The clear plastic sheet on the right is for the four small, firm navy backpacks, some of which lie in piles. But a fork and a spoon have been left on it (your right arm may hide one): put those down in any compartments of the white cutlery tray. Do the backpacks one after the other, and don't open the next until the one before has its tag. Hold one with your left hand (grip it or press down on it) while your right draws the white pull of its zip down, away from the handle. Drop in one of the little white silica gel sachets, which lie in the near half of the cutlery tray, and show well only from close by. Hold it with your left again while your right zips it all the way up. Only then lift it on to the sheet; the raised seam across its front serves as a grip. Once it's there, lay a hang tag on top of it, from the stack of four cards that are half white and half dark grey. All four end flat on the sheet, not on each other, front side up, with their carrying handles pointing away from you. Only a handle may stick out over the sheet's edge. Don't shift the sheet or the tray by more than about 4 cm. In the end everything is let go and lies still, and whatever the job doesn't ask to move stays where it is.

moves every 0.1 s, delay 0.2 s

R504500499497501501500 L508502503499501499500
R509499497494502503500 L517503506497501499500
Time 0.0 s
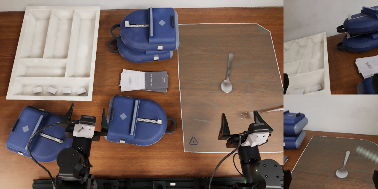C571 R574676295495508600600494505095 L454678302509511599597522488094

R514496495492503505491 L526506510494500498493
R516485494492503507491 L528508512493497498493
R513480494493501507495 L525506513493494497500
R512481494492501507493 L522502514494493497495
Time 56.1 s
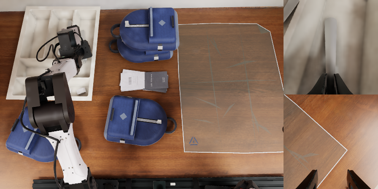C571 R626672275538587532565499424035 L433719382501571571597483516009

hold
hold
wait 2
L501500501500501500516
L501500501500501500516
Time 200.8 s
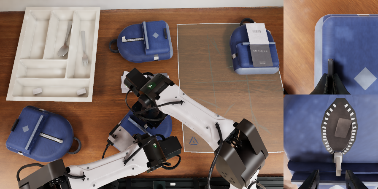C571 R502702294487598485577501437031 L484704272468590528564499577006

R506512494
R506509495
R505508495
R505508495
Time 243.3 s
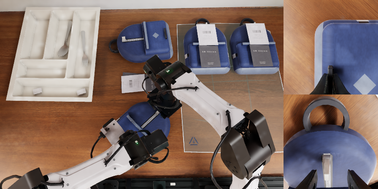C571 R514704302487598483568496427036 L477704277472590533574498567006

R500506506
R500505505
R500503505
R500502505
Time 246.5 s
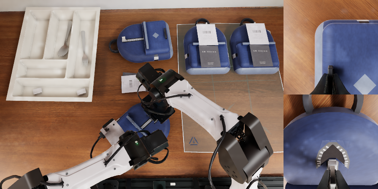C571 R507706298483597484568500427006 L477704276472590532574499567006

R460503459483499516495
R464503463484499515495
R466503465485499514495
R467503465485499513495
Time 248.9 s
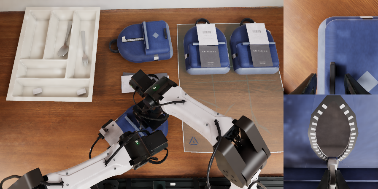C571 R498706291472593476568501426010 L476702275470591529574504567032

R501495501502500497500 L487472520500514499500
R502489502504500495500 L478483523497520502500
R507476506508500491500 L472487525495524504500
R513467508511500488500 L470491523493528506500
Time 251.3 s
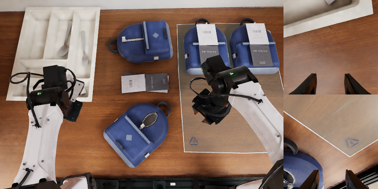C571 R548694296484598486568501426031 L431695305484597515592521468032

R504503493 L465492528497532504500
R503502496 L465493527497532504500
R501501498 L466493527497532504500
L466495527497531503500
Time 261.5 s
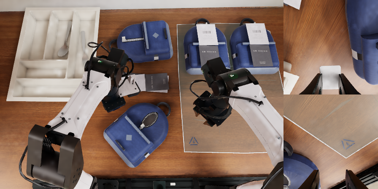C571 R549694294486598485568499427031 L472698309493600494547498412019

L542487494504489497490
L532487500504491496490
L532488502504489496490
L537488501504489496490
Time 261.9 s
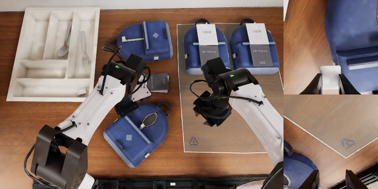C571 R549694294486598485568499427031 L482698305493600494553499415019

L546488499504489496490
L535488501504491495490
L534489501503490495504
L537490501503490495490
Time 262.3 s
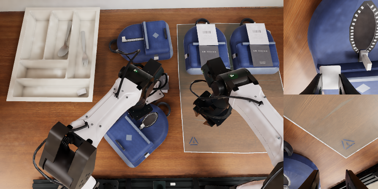C571 R549694294486598485568499427031 L492698302493600494558499418019

L541491501503490495493
L533491501503491495493
L522496504503492495493
L516501506503494496490
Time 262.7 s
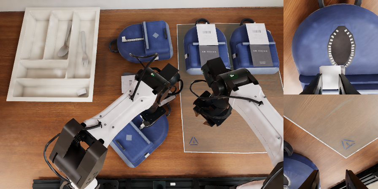C571 R549694294486598485568499427031 L502699300494600494563499422019

L514505506503496496490
L512506504502497496504
L508503502501498497500
L505503501500498498490
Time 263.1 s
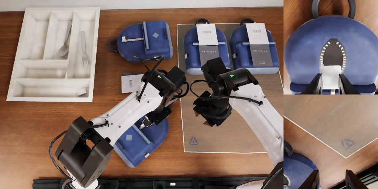C571 R549694294486598485568499427031 L505701300495600495567500425019

L505504502
L505505502
L505506502
L505506502501499497504
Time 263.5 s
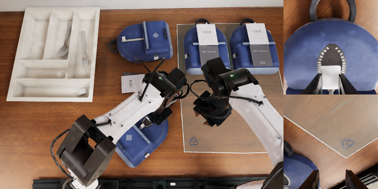C571 R549694294486598485568499427031 L506703300495600495568500426019

L504503502
L504499501501500498490
L504497502
L505497503
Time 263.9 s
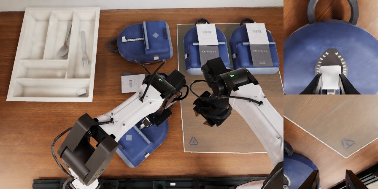C571 R549694294486598485568499427031 L506706300495600495568500426019

L504497503501499497504
L504497503
L503497502500499498490
L502497502
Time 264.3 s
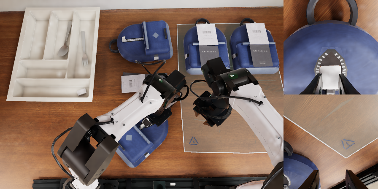C571 R549694294486598485568499427031 L506706300496600495568500426019

L502497502
L502497502501500499504
L502497502
L501497502501500499490
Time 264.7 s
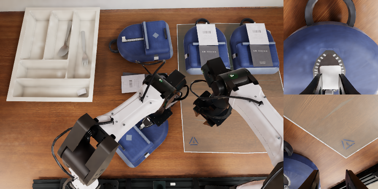C571 R549694294486598485568499427031 L507706300497600495568499427019

L501497503
L501497502
L502497502501500499504
L502497502
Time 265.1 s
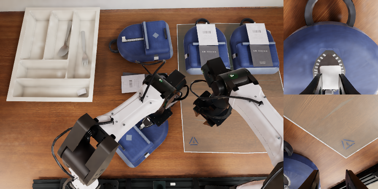C571 R549694294486598485568499427031 L507706300497600495568498427019

L502497502501500499490
L502497502
L501497502501500499504
L501498501
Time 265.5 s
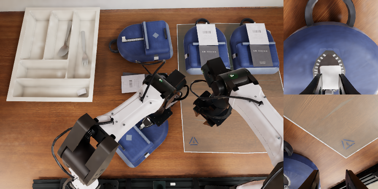C571 R549694294486598485568499427031 L507706300497600495568499427019

L501498501500500500490
hold
L500499500500500500504
L498501498
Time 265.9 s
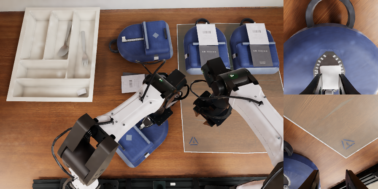C571 R549694294486598485568499427031 L507706301497600496568499427019

L498501498500500501490
L498501498
L496503497499500501504
L495506497
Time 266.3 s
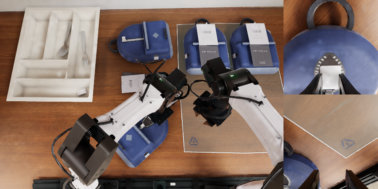C571 R549694294486598485568499427031 L508705301498600496568499427019

L493508495499500501490
L492510494
L493508494499501501504
L495504496
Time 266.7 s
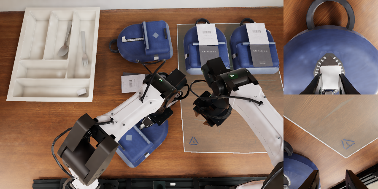C571 R549694294486598485568499427031 L507706301498600496568499427019

L496502497500500500490
L496502497
L496502497500500500504
L497501498
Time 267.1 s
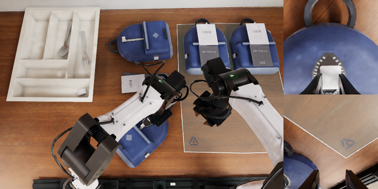C571 R549694294486598485568499427031 L507707300497600495568499427019

L498500499500500500514
L499500500500500500514
L499500500500500500509
hold
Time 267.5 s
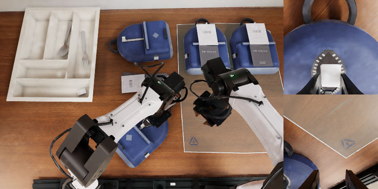C571 R549694294486598485568499427031 L506708299497600495568499427027

hold
hold
L500491500
L500482500
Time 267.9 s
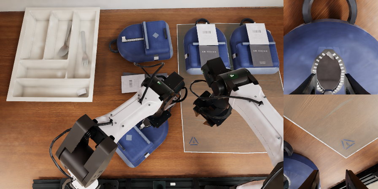C571 R549694294486598485568499427031 L506708299497600495568499427032

L498470499502495500500
L499460501505490500500
L497466500508483500500
L496478498510478501500
L491489494509475504500
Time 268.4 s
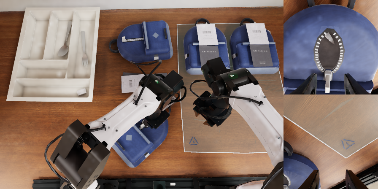C571 R549694294486598485568499427031 L503700297496600494571499430032

L486497488508473506500
L484500487508473507500
L484499488509472506500
L484498490510472505500
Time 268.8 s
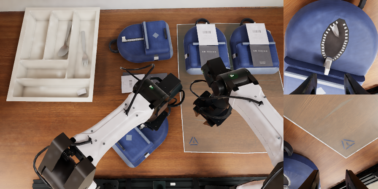C571 R549694294486598485568499427031 L500696294496600501586504448032

L484498490510471505500
L485499491511471505500
L485499491511472504500
L484499490512472504505
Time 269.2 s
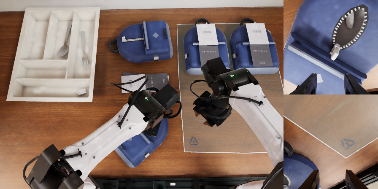C571 R549694294486598485568499427031 L495695289491599507596510473032

L484498491512472504505
L484498491513472503500
L483499491513472503500
L483498491513472503500
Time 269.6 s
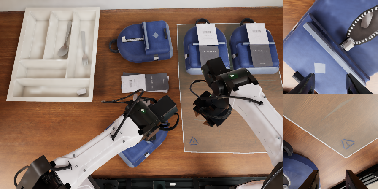C571 R549694294486598485568499427031 L491694285488598514599513500036

L483498491513472503500
R493500499 L482498491513472502500
R485500499 L482498491514472502500
R471501498 L483498492514474502500
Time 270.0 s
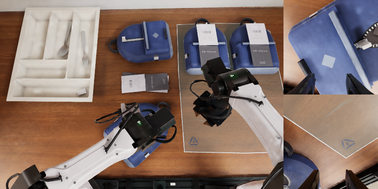C571 R549694294486598485568499427031 L487694281484597520596511527036

R460501499 L485498494513476502500
R459501502 L486498496512479501500
R458502504 L487501496511481501500
R456502503500503501500 L487504496511483502500
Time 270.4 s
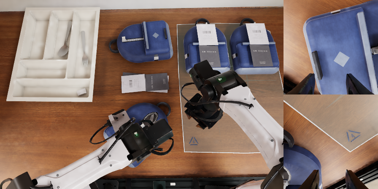C571 R541694292487598485570498428032 L482693277479594526587506550036

R455502503500503501500 L488506495510484502500
R454502502499503501500 L491512498508488503500
R453502502499503501500 L494517501507492502500
R454503501499503501500 L495520502505495503500
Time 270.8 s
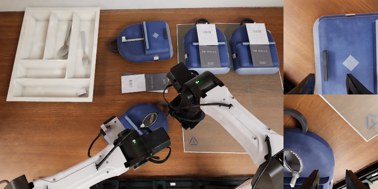C571 R528694292487598486570498428032 L479695274476593529577501563036

R457503501 L496517502504498504500
R462503501 L496514502503499505500
R467503501 L497511502502500505500
R473503501 L497510502502500505500
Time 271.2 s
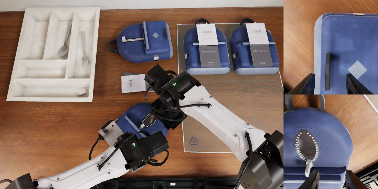C571 R514694292487598486569499428032 L478701274476592530574497568036

R477503501 L497509502502501505500
R481504500 L496508502502501506500
R484504499 L496505502502501506500
R485504499 L497503502502501505500
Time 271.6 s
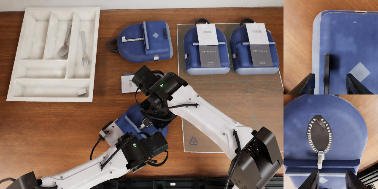C571 R507694292486598487568500427032 L479703274476592531573496568036

R485504499 L497502502502501505500
R485504499 L497502502502501505500
R485505499 L497502502502501505500
R488505499 L497502502502500504500
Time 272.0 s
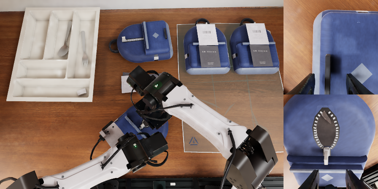C571 R504694293486598487567500426032 L478704274475592531574497568036

R491505498 L498501502
R493504498
R494504498
R494504499
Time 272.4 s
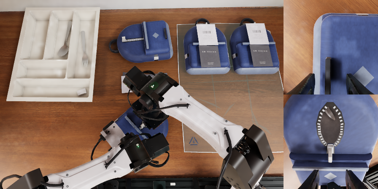C571 R502694293485598487567500426032 L478704275472591532574499567036

R495505498
R496504498
R498502499
hold
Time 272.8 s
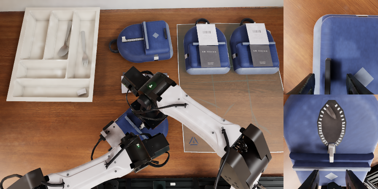C571 R501695292486598486568500426032 L478704275472590533574499567036

hold
hold
hold
hold
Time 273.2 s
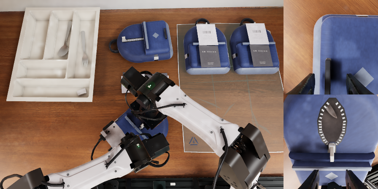C571 R500695292486598486568499426032 L478704275472590533574499567036

L500500499499500500464
L500500499499500500464
L501500500499500500489
hold
hold
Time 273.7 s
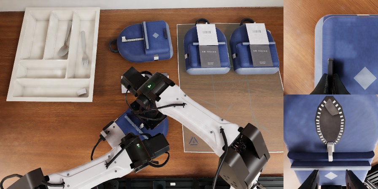C571 R500695292486598486568499426032 L477704275471590532574499567006

hold
hold
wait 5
R499505500
R499510500
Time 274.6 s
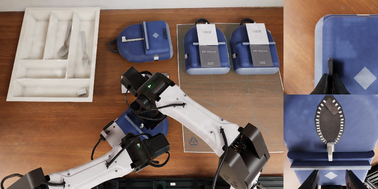C571 R500695292486598486568499426032 L477704275471590532574499568006

R499516499
R500520499
R503523496
R503522495
R503519495
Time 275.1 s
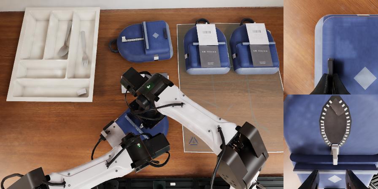C571 R499698293485598487568501426032 L478704275471590532574499568006

R503515495
R504514495
R503515495
R504517495
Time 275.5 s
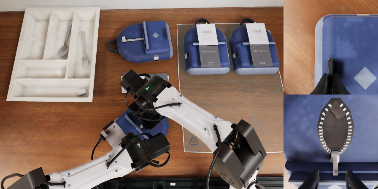C571 R499701293485598487568500426032 L478704275471590532574499568006

R504515495
R504512494
R503509495
R504509495
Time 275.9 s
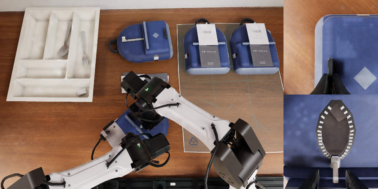C571 R499704293485598486568500426032 L478704275471590532574499568006

R504508495
R504508495
R502505496
R501503498
hold
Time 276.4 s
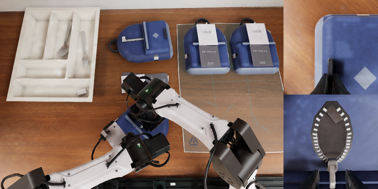C571 R500705292486598485568499427032 L478704275471590532574499567006

hold
hold
hold
R500499501500500500469
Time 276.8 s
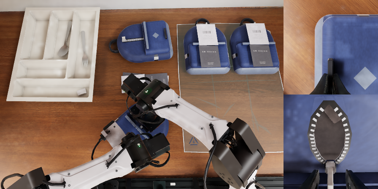C571 R500706292487598485568498427032 L478704275471590532574499567006

R500500500500500500468
R500499501500500500490
R501499500500500500495
R501500500500500500495
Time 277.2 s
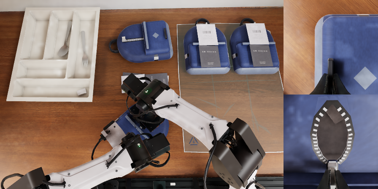C571 R500706292486598486568499427006 L478704275472590532574499567006

R501500499500500500495
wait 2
R506500505501500499495
R512500509
R519500517503500497495
R525501522504500496495
R532501529505500495495
R537501535507500494495
R542501540508500492495 L498500499
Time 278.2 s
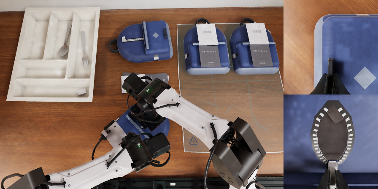C571 R501706293486598485568499427006 L478704275472590533574498567006

R544502541509500491495 L498500499
R545502543511500490495 L498500499
R546502544511500488495
R541502539511500488495 L498500499
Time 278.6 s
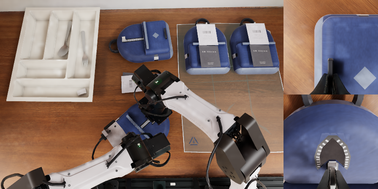C571 R507706298485598485568499427006 L478704275472590533574498567006

R539502540512499487495 L498500499
R539502540513499487495 L497500498
R540502541513499486495 L497500498
R540503540513499486495 L497500498
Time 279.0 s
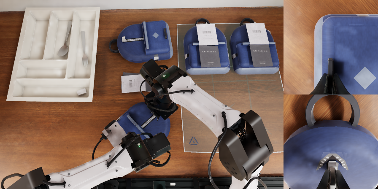C571 R511706302485598485567499426006 L479704275473590533575498566006

R537502538513499486495 L497500498
R537503537513499485495 L497500498
R537503538513499485495 L497500498
R539503540514499485495 L497500498
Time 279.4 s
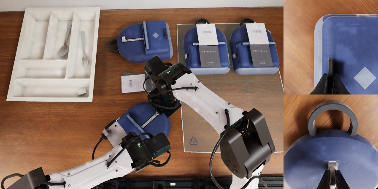C571 R514706304485598486567499426006 L479704275473590533575498566006

R541503541514499484495 L496500498
R543503543514499484495 L496500498
R542503543514499484495 L496500498
R541503542514499484495 L495500498
R541503541514499484495 L494500497
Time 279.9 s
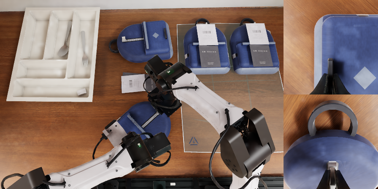C571 R514706304486598485568499426006 L479704276474591533575497566006

R540503541514500484495 L494500497
R540503541514500484495 L494500497
R540503541515500484495 L494500497
R540503541515500484495 L494500497
R540503541515500484495 L494500496
R530503530511500488495 L498500499500499501496
R520502521507500492495 L501499501500499500496
R511501511504500496495 L501499501500499500528
R501501502500501500495 L500499500500500500528
R501501502501501500527 L500490501501500500518
R502501502501501499527 L500480503
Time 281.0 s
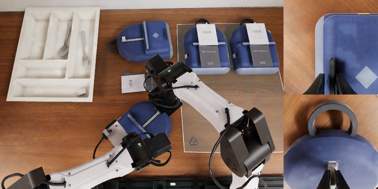C571 R515706305486598485568499427006 L480704275474591532575498566023

R503493504501501500519 L499468511504501499500
R504485507 L498460519505502497500
R503481508 L496461521505503497500
R499473510504496502500 L490471529506507498500
